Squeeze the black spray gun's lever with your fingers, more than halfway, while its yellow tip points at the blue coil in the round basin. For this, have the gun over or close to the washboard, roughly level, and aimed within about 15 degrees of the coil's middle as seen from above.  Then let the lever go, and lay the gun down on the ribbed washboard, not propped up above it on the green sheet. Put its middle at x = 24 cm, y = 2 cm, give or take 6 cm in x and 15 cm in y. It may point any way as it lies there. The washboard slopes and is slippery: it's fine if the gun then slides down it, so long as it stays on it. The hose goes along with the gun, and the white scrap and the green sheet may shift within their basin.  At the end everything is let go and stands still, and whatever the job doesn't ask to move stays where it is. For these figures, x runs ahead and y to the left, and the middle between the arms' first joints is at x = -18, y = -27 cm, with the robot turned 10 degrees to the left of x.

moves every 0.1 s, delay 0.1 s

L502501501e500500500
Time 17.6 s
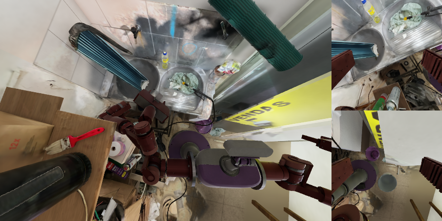C582 R695649239499596529600502496092e750622162 L485647291506583555577531445092e420647263

L505504503499498498500e501501501
L513507507497495495500e503500502
L520510511496493493500e504499503
L526514514495492491500e506499504
L532518517494490489500e507500506
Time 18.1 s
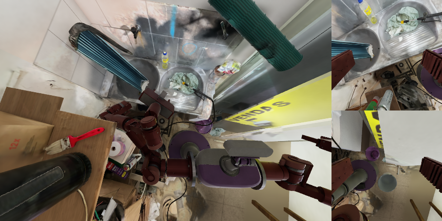C582 R695649239499596529600502496092e750622162 L493650295509585552583522449092e421646265

L536522520493488488500e509499507
L540526521492486488500e511499508
L541530522491484487500e512498509
L544534523491483487500e513499509
L544538524490482487500e514499509
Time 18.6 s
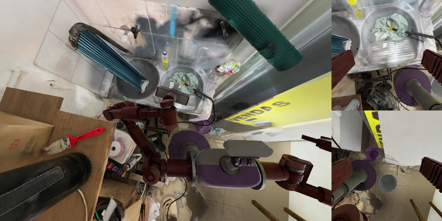C582 R695649239499596529600502496092e750622162 L515662305517589543596495471092e427645269

L544542524489480486500e515500510
L542545524489479487500e515501510
L540548524490479488500e516501510
L537550524490478488500e516502510
L533552522490478488500e516502509
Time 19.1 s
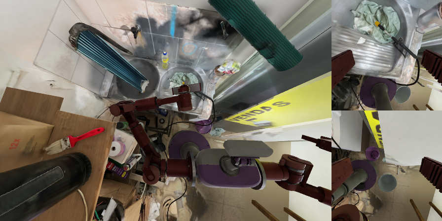C582 R695649239499596529600502496092e750622162 L537683317525591534595471508092e435644273

L529553521490478489500e516503509
L525552519491479491500e517503509
L522551518492480491500e516503509
L518549516492481492500e515504508
L513546513492482493500e514504507
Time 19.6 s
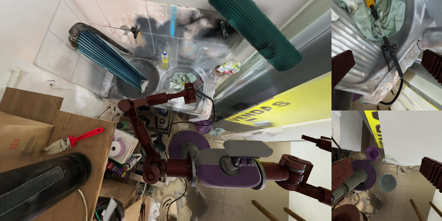C582 R695649239499596529600502496092e750622162 L554712329531590530574458553092e444645278

L511542511494484494500e512504506
L508537510495486495500e510504505
L505532508495489495500e508504504
L502525506496491496500e506503503
L501518504497493498500e504502502
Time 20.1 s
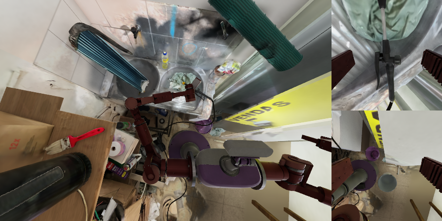C582 R695649239499596529600502496092e750622162 L559730334533590529555457572092e450647281

L501511502499496499500e503502501
L499504501e500501500
L498501500
hold
hold
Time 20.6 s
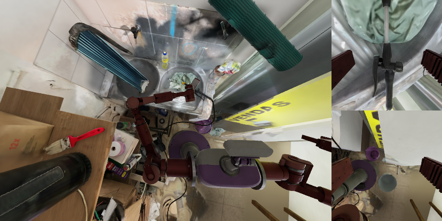C582 R695649239499596529600502496092e750622162 L560735335533590529549458576092e452647282

hold
L500508503498500499460
L501516506496500497460
L504522507496500498472
L506524506498500499487
L506518503499500499495
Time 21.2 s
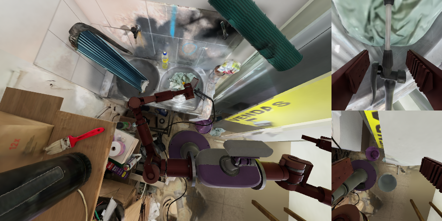C582 R695649239499596529600502496092e750622162 L561741338535590525547460578048e453651283

L503511502
L501505501500500500460
L500502500500500501460
L500500500500500500476
L500500500500500500484
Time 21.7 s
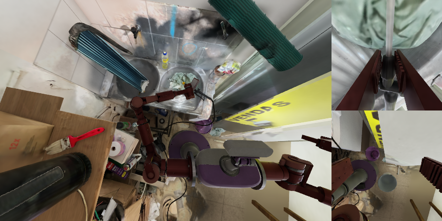C582 R695649239499596529600502496092e750621163 L562745339535590525547460578016e455654283

L500501500500500500484
L500501500500500500484
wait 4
R491504502500498500500 L499495499
R481508505499496500500 L498490498
R463515510498493500500 L494480496499498502490
R449521513497491500500 L490472494498497503490
R443525515497489500500 L481475488497497504490
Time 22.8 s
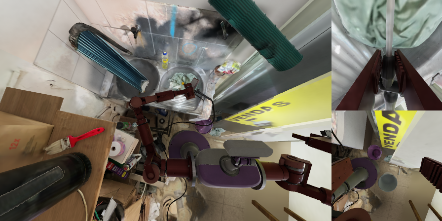C582 R683654242497596527600502503092e747614166 L560741337533592524547463580016e453651283

R440526516497488500500 L474482483496495504490
R440527517497488500500 L470492481496494505490
R440528518498488500500 L468498481496495505490
R440529519498487500500 L467501480496495505490
R441529519498487500500 L467502480495495505490
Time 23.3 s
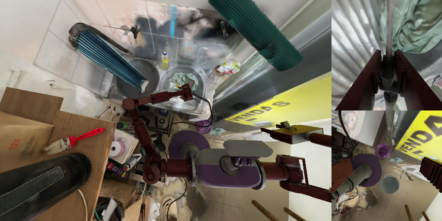C582 R652667252491597522597504524092e732592184 L545736327523595519543472586016e446645279

R442530521499487500500 L470502481496496505490
R442530522500487500500 L471502482496495505490
R442531523500486500500 L476502485497496504490
R443531524500486500500e450491561 L481501488498497503490
R444532525501486500500 L488500492498498502490
